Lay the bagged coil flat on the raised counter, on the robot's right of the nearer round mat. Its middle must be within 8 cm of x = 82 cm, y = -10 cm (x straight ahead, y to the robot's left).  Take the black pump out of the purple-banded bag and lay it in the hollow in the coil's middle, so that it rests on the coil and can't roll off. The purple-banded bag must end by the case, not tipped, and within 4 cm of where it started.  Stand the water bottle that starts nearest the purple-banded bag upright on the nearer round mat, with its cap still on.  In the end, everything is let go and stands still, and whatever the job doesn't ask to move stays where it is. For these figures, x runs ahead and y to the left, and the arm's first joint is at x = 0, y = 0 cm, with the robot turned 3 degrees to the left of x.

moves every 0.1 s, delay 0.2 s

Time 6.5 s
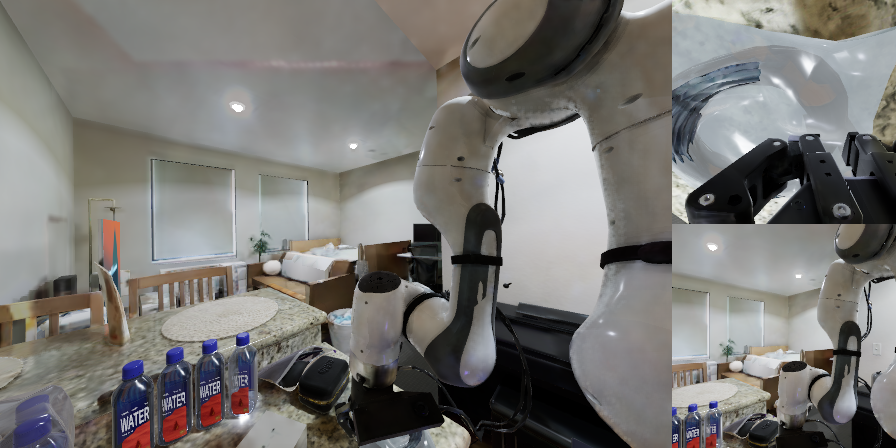C499 R514608357495598521402500479020e564451316

R501491498
R502482497
R504464495
R507446494
R510427497503497500490e534479380
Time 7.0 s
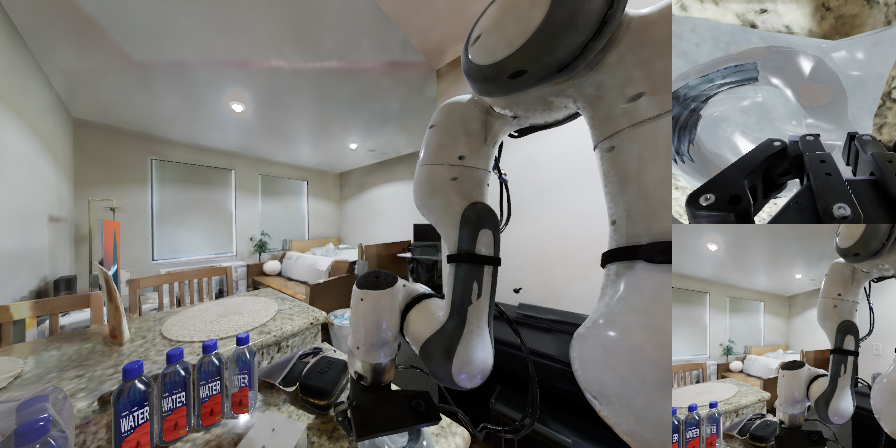C499 R513607357496598519402499481020e565450313

R511411499505497500490e553484370
R511419499505497501490e554488386
R503414501504496503490e560494398
R497416503504496504490
R496430509504497503490
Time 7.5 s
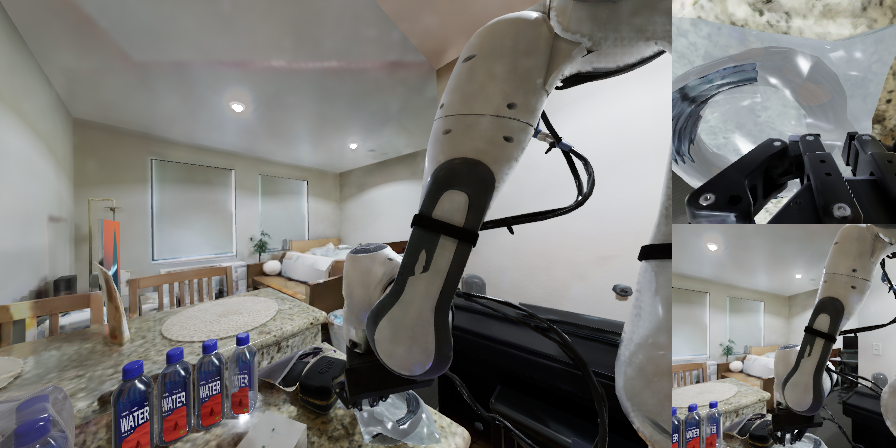C499 R513592357499598517402502482019e568446293

R495443513503498503490
R497462511501498502490
R498477508
R500487505
R500491503
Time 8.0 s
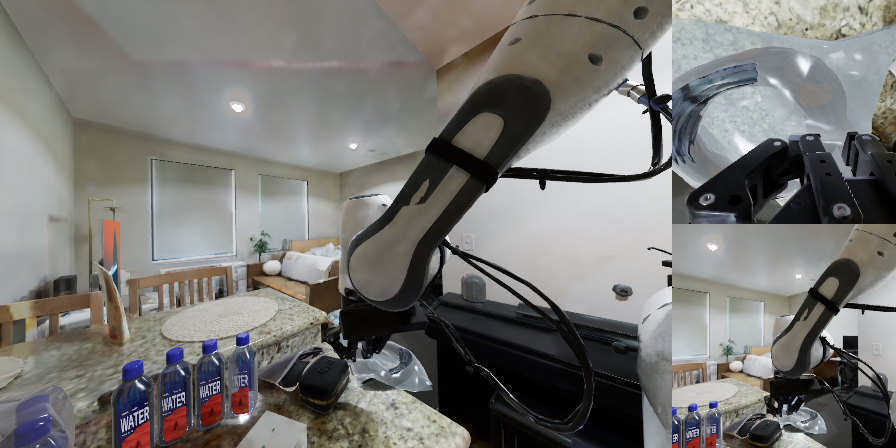C499 R510572360497598521402501481019e580446275

R500491502
R500491503
R500491503
R501493503
R502495502
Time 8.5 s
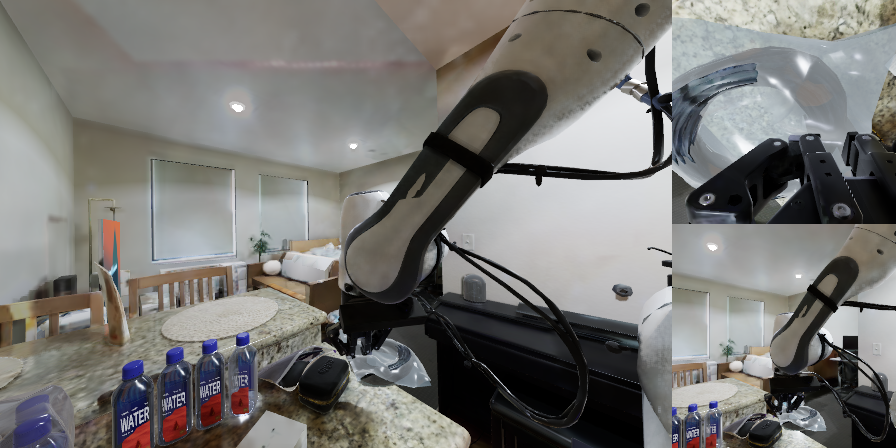C499 R510571360496598520402500480019e581446274

R502498501
R502500501
R502501500
R502502500
R502502500
